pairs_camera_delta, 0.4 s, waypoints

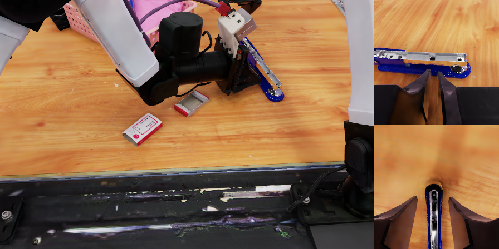R 116 -273 781, -13 25 96, 96 -19 18, 47. L 143 -103 646, 93 -16 32, 34 68 -65, 8. Camera 437, 0 -68 -74

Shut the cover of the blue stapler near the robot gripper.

R: position x=+0 y=+12 z=+11 rotation rx=-0.3 ry=+0.2 rz=-0.2 | L: position x=+8 y=-2 z=+2 rotation rx=+0.2 ry=+0.1 rz=-0.3 grip=-1
